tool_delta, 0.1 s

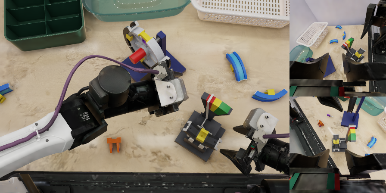R 191 675 132, -73 47 50, 56 0 83, 60. L 76 627 245, 92 22 32, 27 25 -93, 49. Camera 848, -1 94 33, 100 1 0

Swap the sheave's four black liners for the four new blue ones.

R493506511499500500501 L499500501499500500501
